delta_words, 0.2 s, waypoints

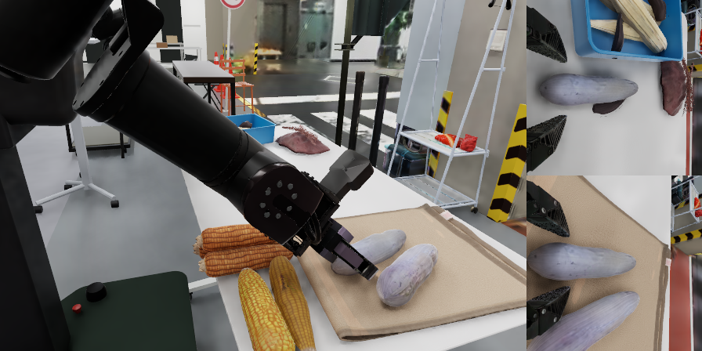R 171 405 548, 54 69 47, 56 12 -82, 73. L -203 395 1125, 66 71 25, 35 1 -94, 76. Camera 426, 0 40 92, 100 0 0

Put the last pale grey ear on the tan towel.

R right 0 open 1 L right 11 down 7 away 4 tipaway 0 close 1
